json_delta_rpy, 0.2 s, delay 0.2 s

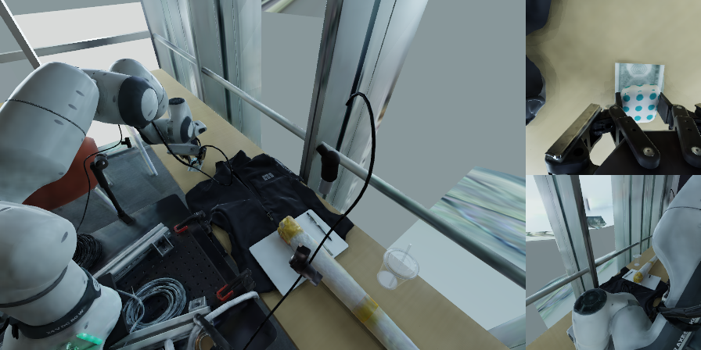R 477 541 26, 7 9 -99, -76 65 1, 46. Camera 210 -383 804, 43 58 -69, 81 -59 0

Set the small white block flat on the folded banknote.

{"arm": {"position": {"x": 0.3, "y": -0.1, "z": -0.3}, "grip": 0.41}}
